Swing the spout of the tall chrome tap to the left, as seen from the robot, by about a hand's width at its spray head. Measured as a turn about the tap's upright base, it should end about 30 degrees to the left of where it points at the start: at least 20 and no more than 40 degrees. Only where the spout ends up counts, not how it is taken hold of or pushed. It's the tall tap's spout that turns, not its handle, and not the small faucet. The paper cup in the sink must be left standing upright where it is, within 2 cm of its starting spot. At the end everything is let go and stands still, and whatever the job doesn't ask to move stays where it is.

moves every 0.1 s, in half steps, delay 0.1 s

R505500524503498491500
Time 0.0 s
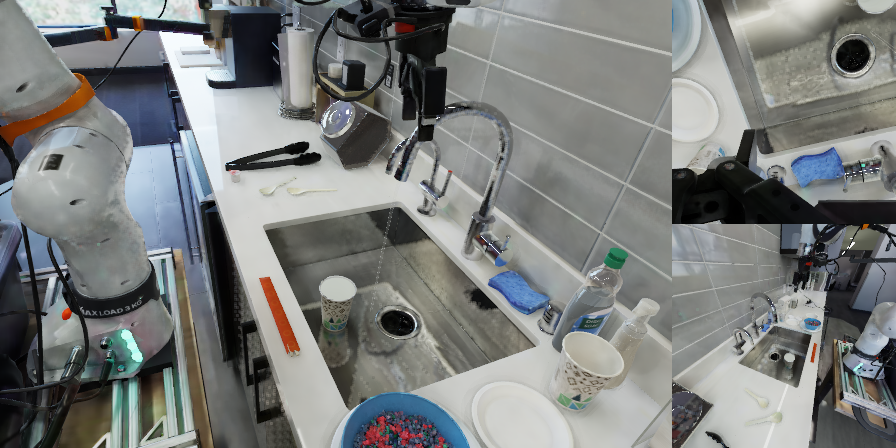C534 R533561402509600497489504599088e409487377

R511498549504498484500
R514500577507496476500
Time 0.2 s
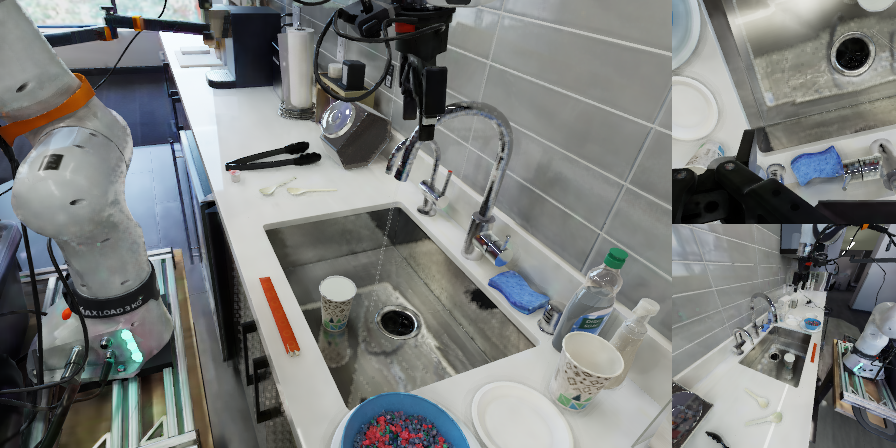C534 R534561403511599497489504599088e409487378

R512500595508496472500
R509500597509496470500
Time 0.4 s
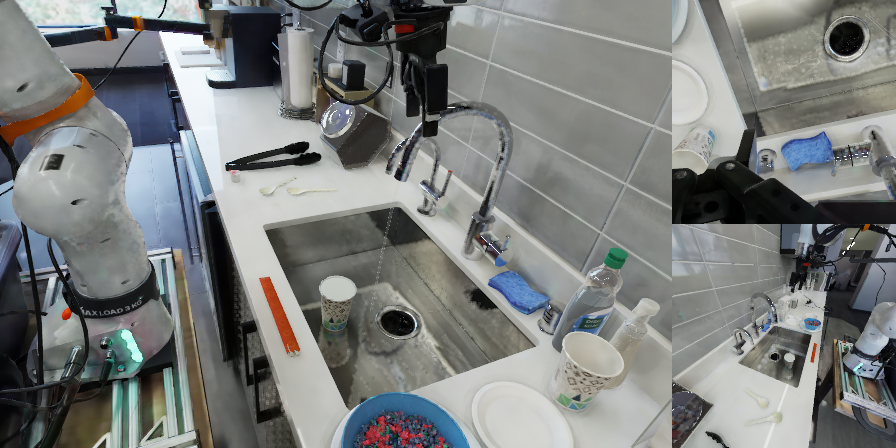C534 R536562409517599499487504599088e409487378

R508502596508498472500
R509504592508498472500
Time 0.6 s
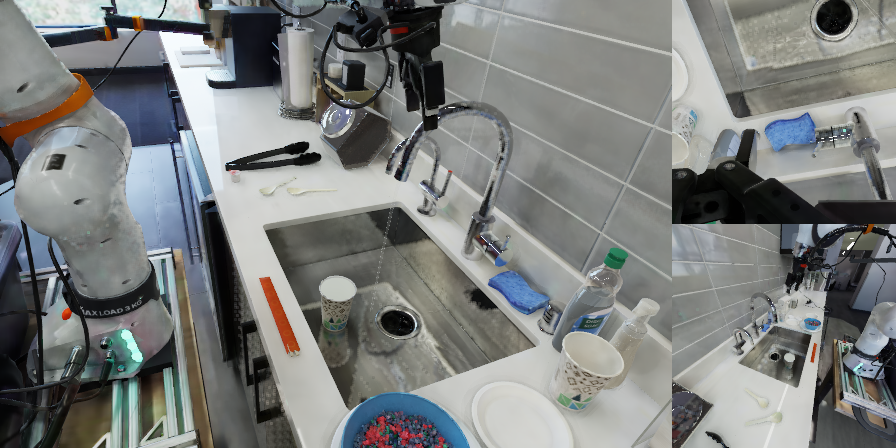C534 R538562417524597501486503599088e408487378

R512504589508498472500
R519512584506498473500
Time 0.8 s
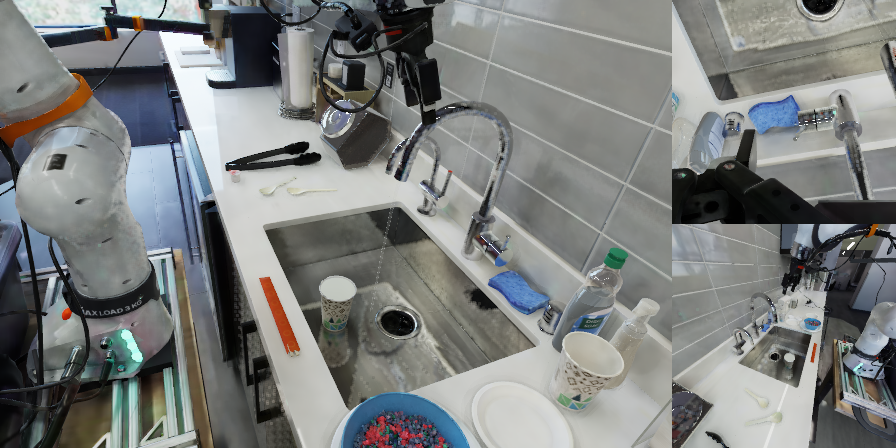C534 R539562425530595503485501599088e408487379

R522518582504498473500
R527524581505500474500
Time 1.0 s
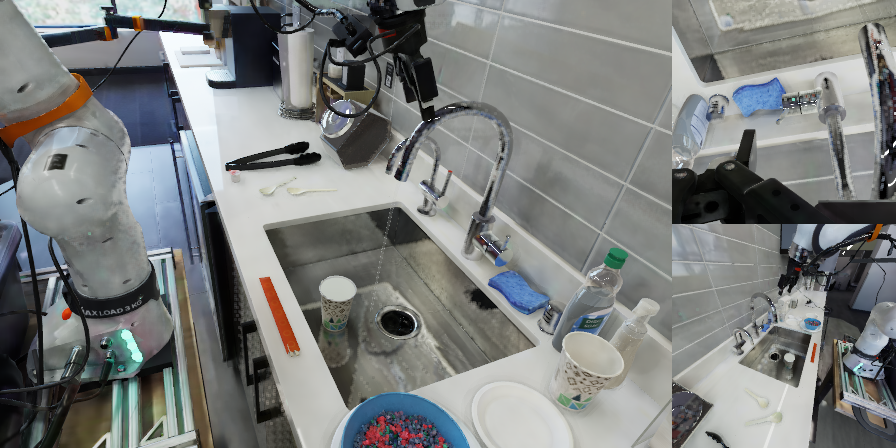C534 R540563432537593506484500599088e408487380

R533534576504500479500
R535538564504500484500
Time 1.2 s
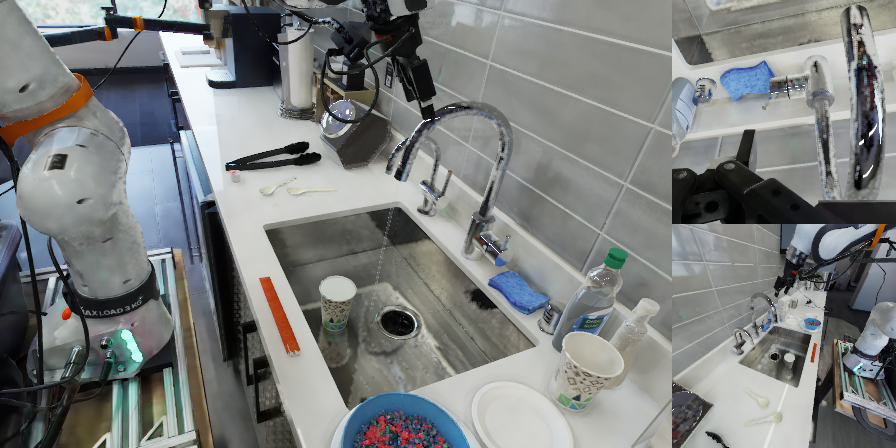C534 R542565438543590507483500599088e409487381

R538538550503500486500
R533530535501500490500
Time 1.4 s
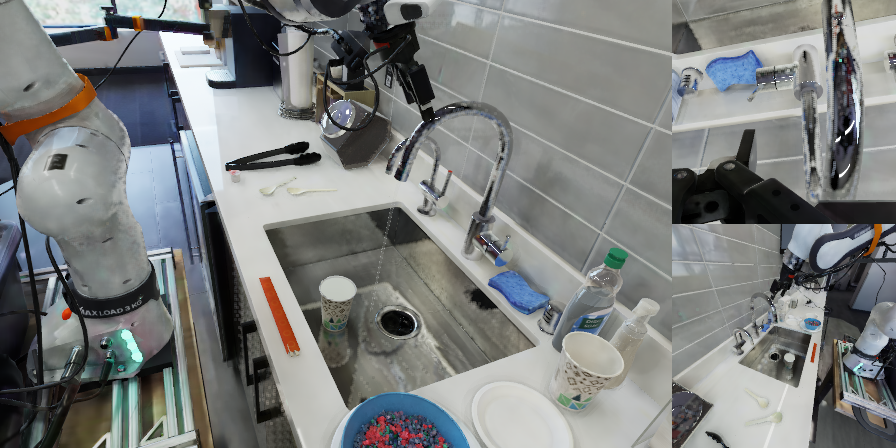C534 R544568443546588508483500598088e412487383

R530528521501502493500
R527524512
